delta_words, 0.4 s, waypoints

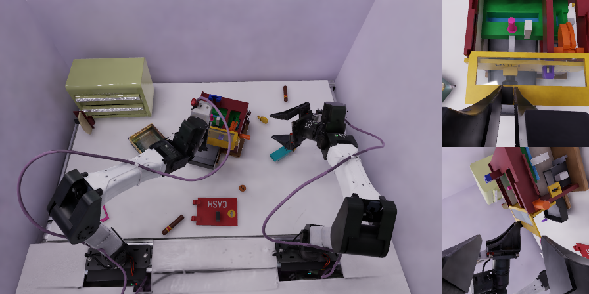R 188 735 518, -60 49 64, 20 86 -47, 75. L -56 784 513, 22 50 84, 97 1 -26, 14. Camera 958, 1 86 51, 100 -1 0

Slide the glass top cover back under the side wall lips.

R right 0 tipaway 0 L right 4 away 10 tipaway 0 close 14
